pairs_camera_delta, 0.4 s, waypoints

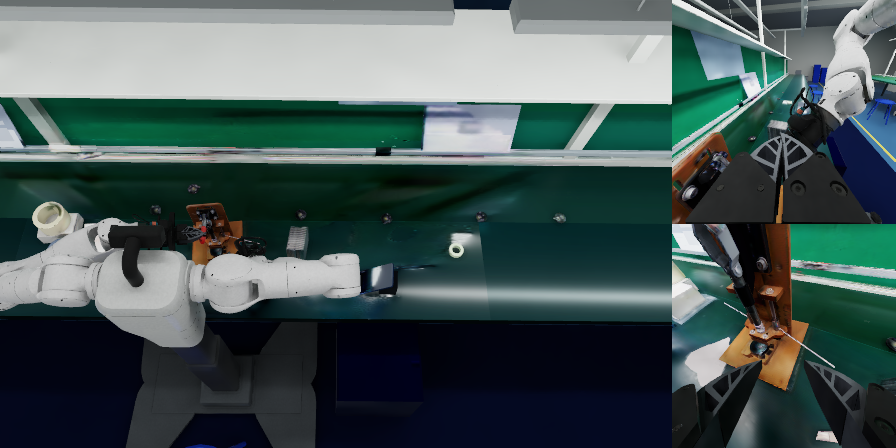R -332 96 1846, -41 -26 88, 87 -38 30, 53. L -417 33 1688, 95 -2 30, 15 88 -44, 0. Camera 1817, 1 -45 -89

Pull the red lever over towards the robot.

R: position x=+0 y=+0 z=+0 rotation rx=+0.0 ry=+0.1 rz=+0.1 grip=+1 | L: position x=+0 y=+6 z=+6 rotation rx=-0.3 ry=-0.2 rz=+0.0
